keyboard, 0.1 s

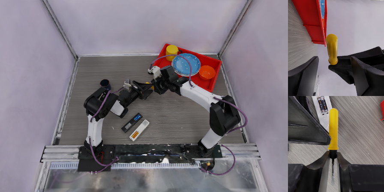R 61 826 516, -52 72 46, 66 1 75, 13. L 24 833 531, 72 -2 70, -5 -100 2, 61. Camera 953, -2 87 49, 100 2 0

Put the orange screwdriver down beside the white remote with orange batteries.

R> x13 L> d1 r1 w1 x1
